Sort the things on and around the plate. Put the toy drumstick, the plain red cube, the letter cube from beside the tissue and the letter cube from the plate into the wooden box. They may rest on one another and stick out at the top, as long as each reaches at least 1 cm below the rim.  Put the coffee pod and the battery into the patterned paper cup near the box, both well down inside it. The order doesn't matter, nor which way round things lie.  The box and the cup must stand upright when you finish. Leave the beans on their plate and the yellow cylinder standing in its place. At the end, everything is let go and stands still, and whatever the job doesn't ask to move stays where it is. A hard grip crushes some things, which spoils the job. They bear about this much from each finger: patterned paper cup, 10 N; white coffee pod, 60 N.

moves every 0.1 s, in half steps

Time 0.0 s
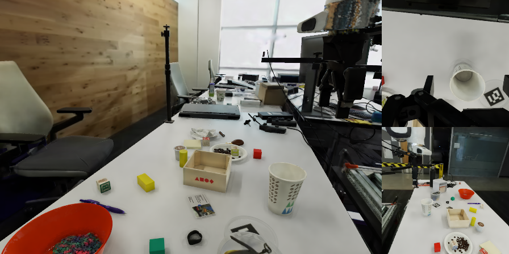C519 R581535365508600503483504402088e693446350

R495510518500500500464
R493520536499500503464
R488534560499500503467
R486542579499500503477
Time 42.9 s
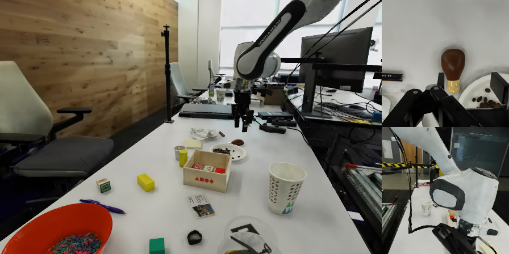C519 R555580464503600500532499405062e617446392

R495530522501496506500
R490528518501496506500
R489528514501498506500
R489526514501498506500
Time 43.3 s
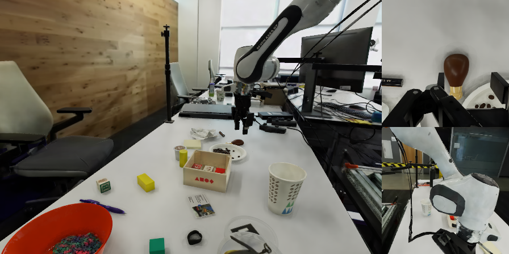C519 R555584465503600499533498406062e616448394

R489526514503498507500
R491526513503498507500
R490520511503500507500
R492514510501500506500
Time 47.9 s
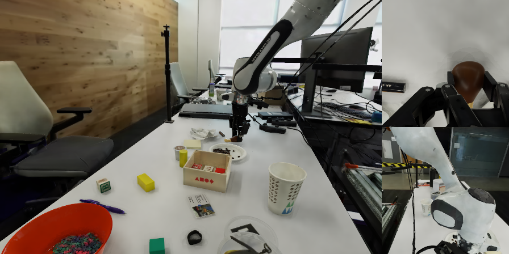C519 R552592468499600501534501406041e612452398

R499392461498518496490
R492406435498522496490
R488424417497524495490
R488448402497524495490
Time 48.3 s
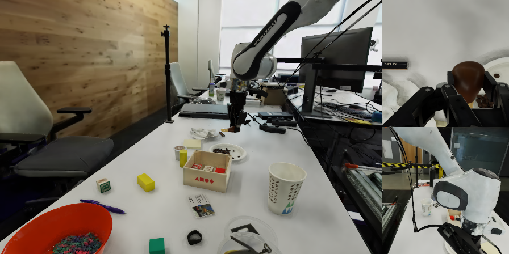C519 R547579463497600500525501403041e616447392

R489466395499526494490
R489478395499526494490
R490484397499526494490
R490486401501526493490
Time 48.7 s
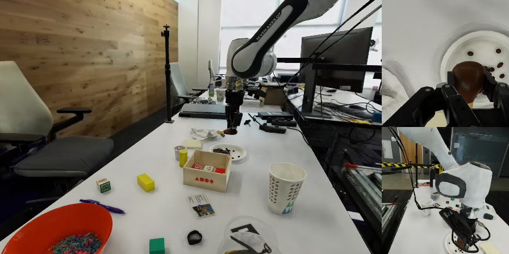C519 R541578449498600499514499401040e616444387

R489486404502526495490
R487486405502526495490
R486486407503526497490
R486486407505524496490
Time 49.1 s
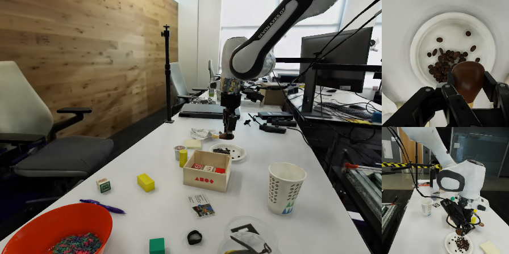C519 R535578435499600498502498400040e615443383

R485486410505524496490
R485486410505526497490
R483488411505526497490
R484488413505526497490
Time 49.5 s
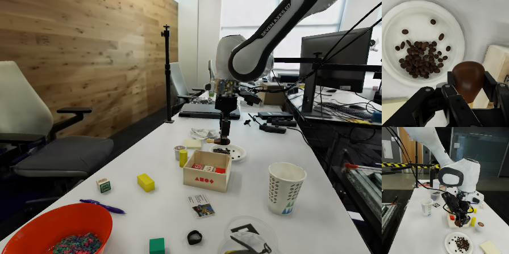C519 R529577422499600498491498400040e614442379

R484488413505526497490
R485488415505526497490
R483488415505524497490
R484492417505524497490
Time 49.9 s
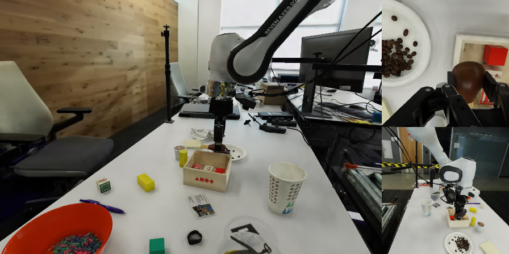C519 R524577410500600498481498402040e613442376

R484496422505522497490
R493496446505516497490
R498512461505510497490
R502526475505506497490
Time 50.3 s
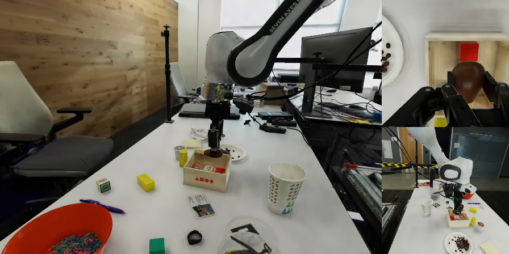C519 R520578399499600498473498404040e612443373

R502534479505506497490
R503534483505504497490
R506532489505504497490
R508528494505502497490
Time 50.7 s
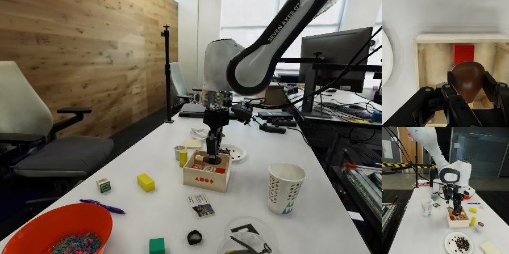C519 R519583397500600498473498404040e609444373

R509524500505502497490
R509522500505502497490
R509520500505504497490
R509520500505504497490
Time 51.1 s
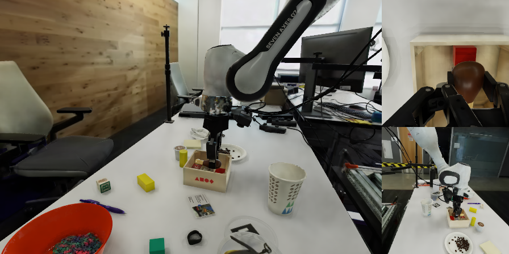C519 R519586396500600498472498404040e607446374

R509518500505502497490
R509512500506502499490
R509508500
R509502500
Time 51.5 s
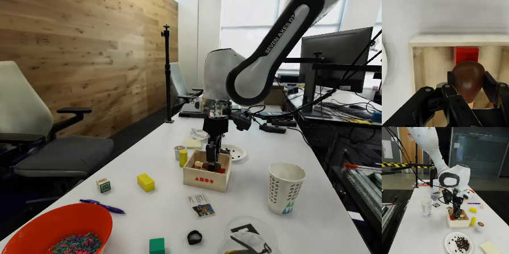C519 R519588397499600498472498404040e606446374

R511500499
R513500499
R513500499
R513498499
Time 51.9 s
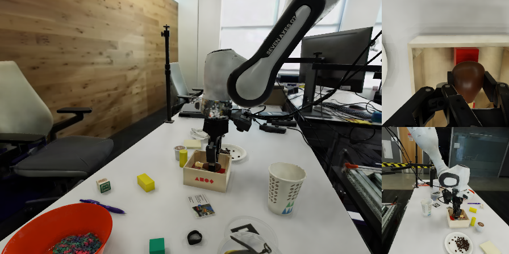C519 R519588397500600499472499404040e606446374

R511498499
R508496503
R506494504
R506494504
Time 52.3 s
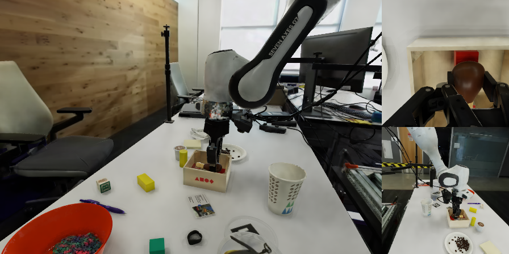C519 R520589396500600500471500404040e606446374

R505494502
R502494499
R499496498
hold
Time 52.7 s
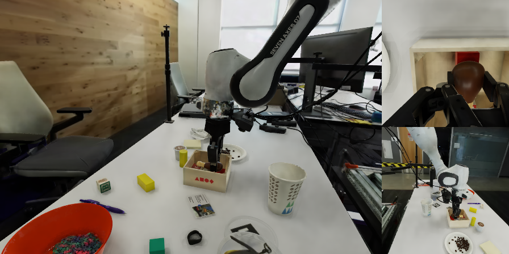C519 R520588397500600501471501404040e606446373

hold
hold
hold
R500500500499500498515
R500500500499500498516
